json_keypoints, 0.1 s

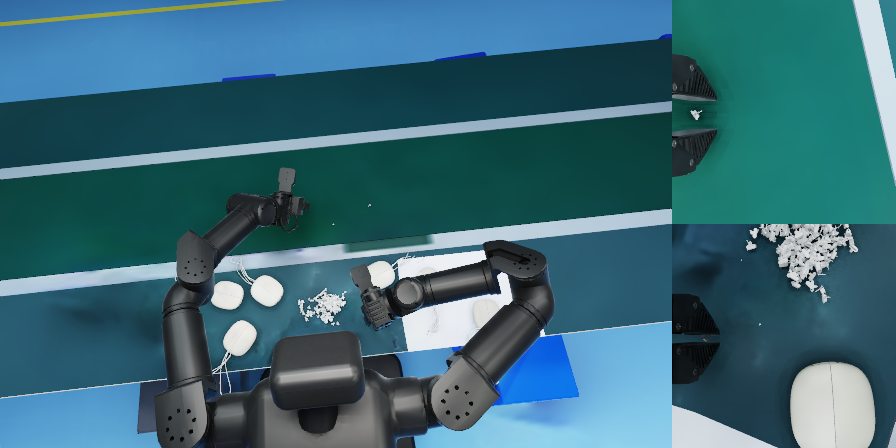R 216 -162 53, -1 0 -100, 27 -96 0, 7. L 641 42 31, 41 -12 -90, -29 -96 0, 28. Camera 51 -48 1270, 37 -2 -93, -11 -99 -2
{"right": {"points": [217.2, -161.3, 172.7, 212.8, -148.8, 52.6, 220.2, -174.7, 52.7]}, "left": {"points": [591.5, 57.0, 138.9, 634.4, 19.2, 30.7, 648.0, 64.8, 30.7]}}

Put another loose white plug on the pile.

{"right": {"points": [236.5, -131.8, 175.0, 233.8, -122.8, 54.9, 239.3, -142.0, 55.0]}, "left": {"points": [592.1, 57.0, 131.4, 635.1, 18.8, 23.4, 648.8, 65.3, 23.3]}}
